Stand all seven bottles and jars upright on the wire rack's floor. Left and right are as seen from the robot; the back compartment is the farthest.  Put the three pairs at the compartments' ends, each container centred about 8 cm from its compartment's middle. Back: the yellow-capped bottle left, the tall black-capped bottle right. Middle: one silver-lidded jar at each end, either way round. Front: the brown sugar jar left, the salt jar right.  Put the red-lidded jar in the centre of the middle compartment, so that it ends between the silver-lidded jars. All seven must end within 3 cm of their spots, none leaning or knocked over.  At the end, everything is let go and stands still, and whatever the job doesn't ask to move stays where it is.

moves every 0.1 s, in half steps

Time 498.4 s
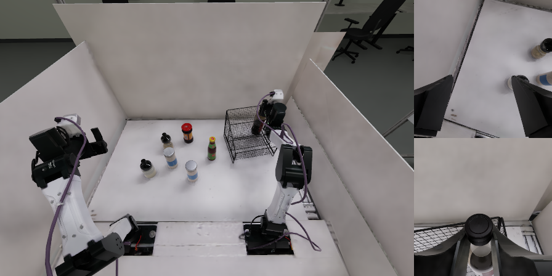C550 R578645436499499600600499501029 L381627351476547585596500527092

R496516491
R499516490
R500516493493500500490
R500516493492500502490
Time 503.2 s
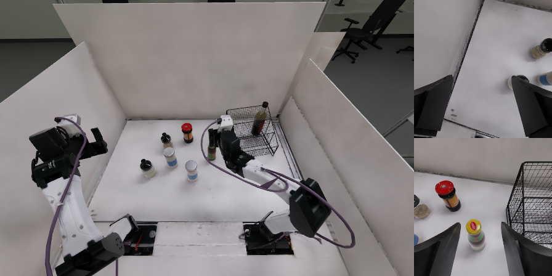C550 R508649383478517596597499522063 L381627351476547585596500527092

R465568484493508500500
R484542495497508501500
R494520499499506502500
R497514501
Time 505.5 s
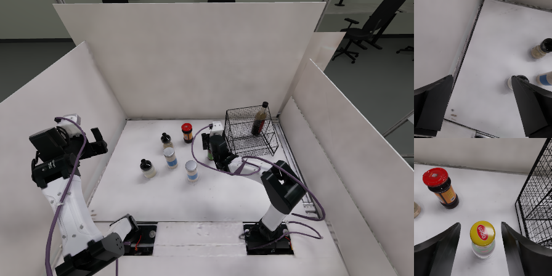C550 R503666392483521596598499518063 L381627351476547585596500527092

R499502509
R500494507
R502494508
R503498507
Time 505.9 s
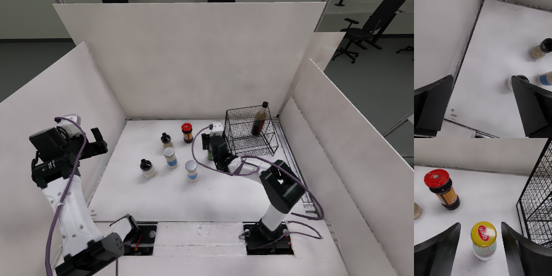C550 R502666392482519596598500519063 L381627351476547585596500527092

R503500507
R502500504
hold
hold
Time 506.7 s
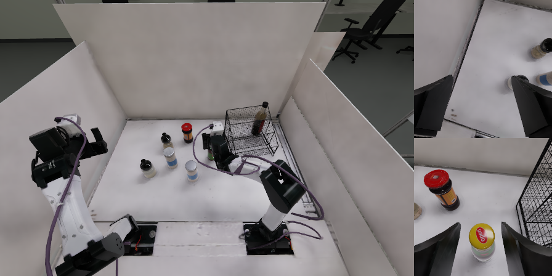C550 R503666393481519596598500520058 L381627351476547585596500527092

R502502501500500500460
R502500501500500500460
R500502500500500500469
R500502500500500500469
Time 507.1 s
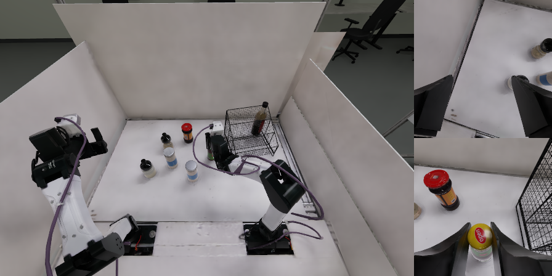C550 R503666393481519596598499520031 L381627351476547585596500527092

R500502500500500500469
R500480500
R500458500
R500424500
R501390498
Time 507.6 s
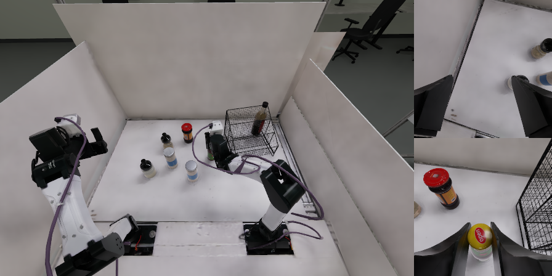C550 R502666393481522596598498520031 L381627351476547585596500527092

R501378498
R504366498507502507490
R503366499516502512490
R501368503522502518490
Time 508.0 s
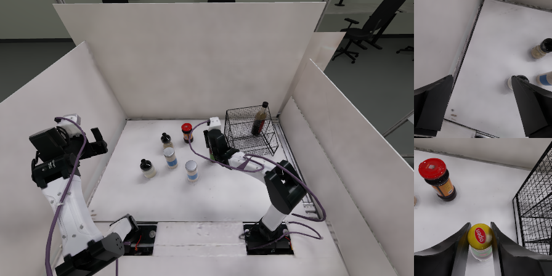C550 R503665392482532593597493521031 L381627351476547585596500527092

R500372504525502520490
R499374506527502521490
R498372508527502521490
R496370510529502522490
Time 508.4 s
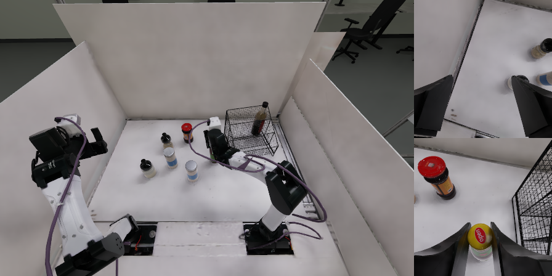C550 R503663392482532593597493521031 L381627351476547585596500527092

R498374508529502522490
R499398506524502519490
R500436504516502512490
R499480506507502504490
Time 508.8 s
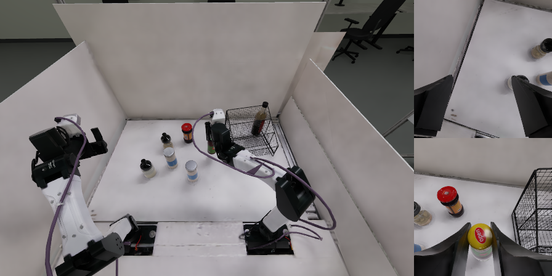C550 R503647392480519596598500521031 L381627351476547585596500527092

R500512504
R501524503
R501524503
R499522502
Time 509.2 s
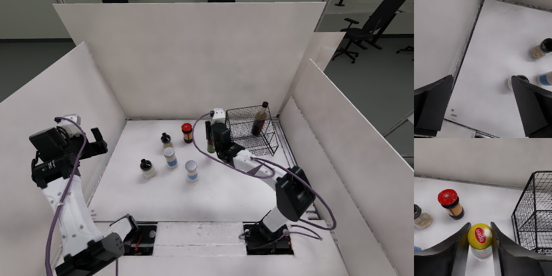C550 R503646393480518596598500520031 L381627351476547585596500527092

R499522502
R497522501
R497522501
R497516501
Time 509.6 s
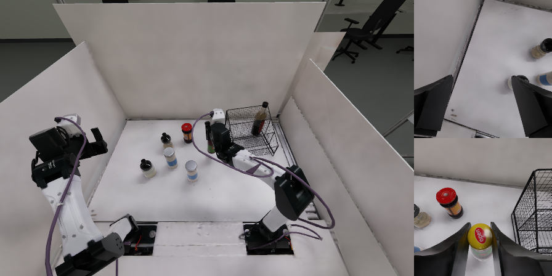C550 R503648393481519596598499520031 L381627351476547585596500527092

R500510500
R501506498
R501504498
R501504498
hold
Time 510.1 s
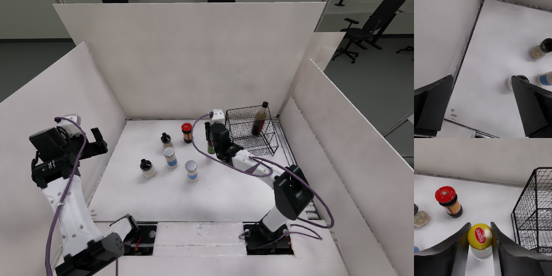C550 R503649393481520596598499520031 L381627351476547585596500527092

hold
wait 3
R507474504
R514450508
R527404517
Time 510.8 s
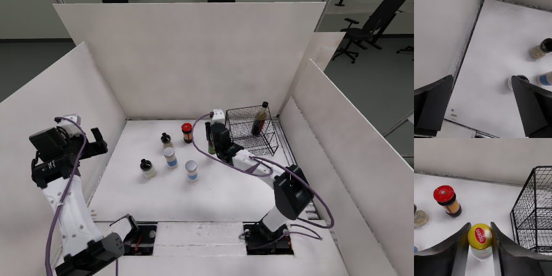C550 R503649393481521596598498519031 L381627351476547585596500527092

R538356523
R549318530504498505490
R558310528502496504490
R569342528497494501490
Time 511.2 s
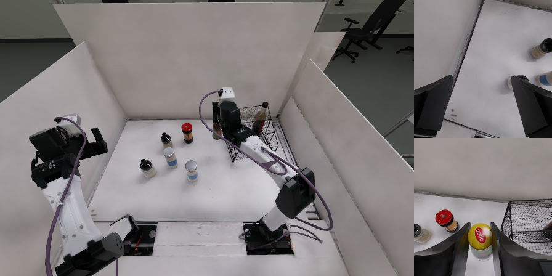C550 R512621401484514598599501516031 L381627351476547585596500527092

R575384532491492495490
R560448532485490491490
R543496529480488490490
R524522519479486492490
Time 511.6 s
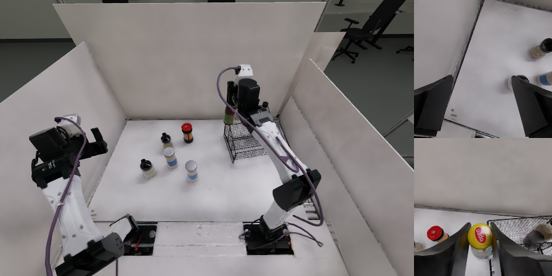C550 R526607408487514598599500513031 L381627351476547585596500527092

R512516512483486494490
R525494532491486499490
R546472552499488502490
R557476579502492501490
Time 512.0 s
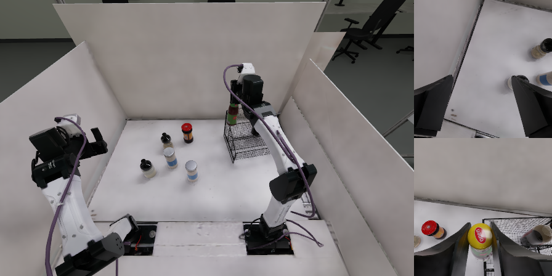C550 R532609415484520597599500516031 L381627351476547585596500527092

R559492595502494501490
R530508577498490499490
R503518556497486501490
R483508520497486501490
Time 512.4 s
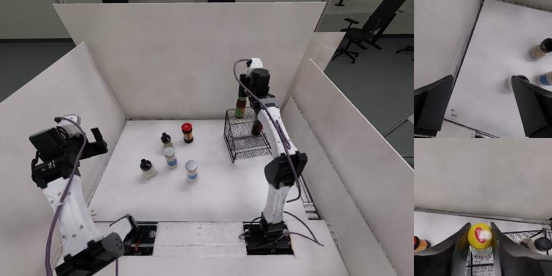C550 R542612428488520597599499513031 L381627351476547585596500527092

R478484498501486503490
R484464488505490503490
R485456486508492502490
R487462487506492501490
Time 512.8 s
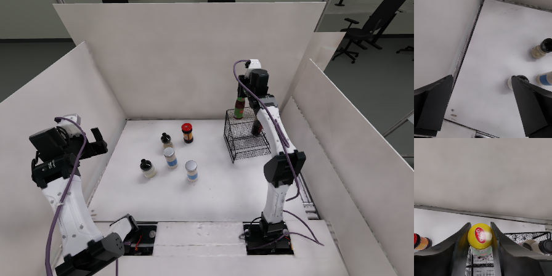C550 R540614430485522596599499516031 L381627351476547585596500527092

R488468488505492503490
R488470488505494503490
R491482492
R494492494
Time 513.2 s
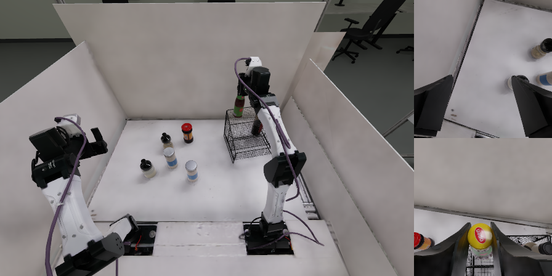C550 R539611429482520596598500518031 L381627351476547585596500527092

R496496495
R496494495
R498494496
R498494496
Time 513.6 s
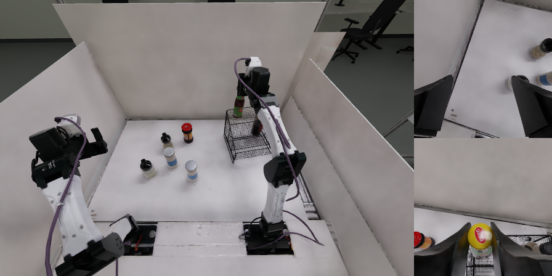C550 R539611429482520596598500519031 L381627351476547585596500527092

R499494497
R501494498
R502494497
R502494497
R502494497
R502494497
R500506496
R499520497
R498538496
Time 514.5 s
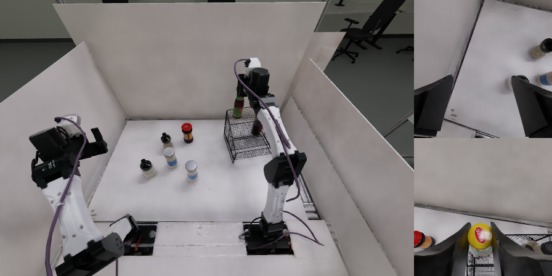C550 R539613428482521596598500519031 L381627351476547585596500527092

R498550496
R498554499
R499552502506500501490
R499556502511500502490
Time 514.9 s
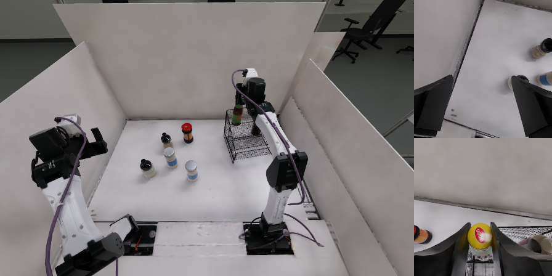C550 R538625428481525595598500519031 L381627351476547585596500527092

R501560503511500502490
R500556500511500502490
R502556501512500503490
R502560501512500503490
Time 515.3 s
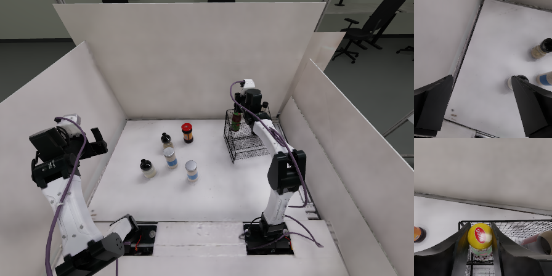C550 R538638427482525595598500519031 L381627351476547585596500527092

R501556498512500503490
R502548501512500503490
R502538501511500502490
R502530501511500502490
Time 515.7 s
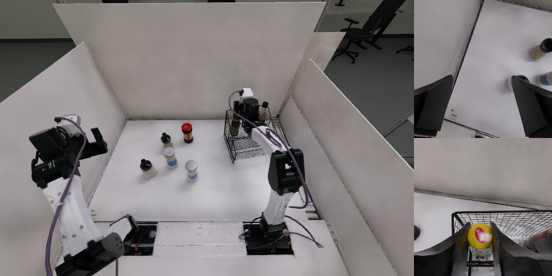C550 R538648427481524595598500519031 L381627351476547585596500527092

R502526501511500502490
R502524501509500501490
R503524499506500501490
R503524499
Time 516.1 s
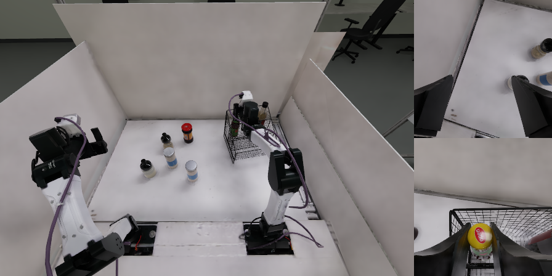C550 R539651427481522596598500519031 L381627351476547585596500527092

R503526499
R503532499
R503534499
R502536501
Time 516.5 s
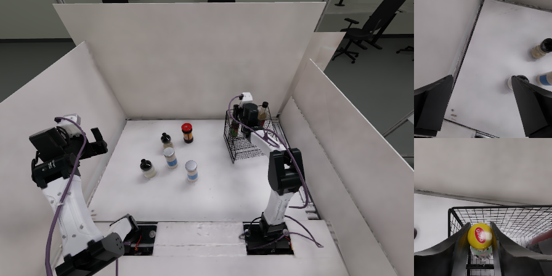C550 R539652427481520596598500519031 L381627351476547585596500527092

R502532501
R502530501
R502530501
R502532501
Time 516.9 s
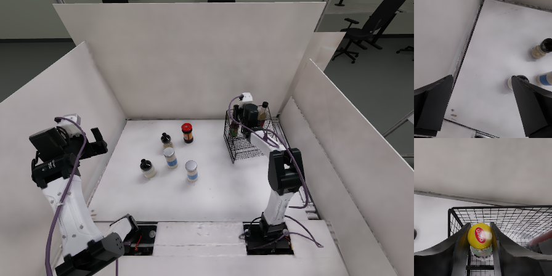C550 R539652427481519596598500519031 L381627351476547585596500527092

R502532501
R503532499
R502530501
R502524501
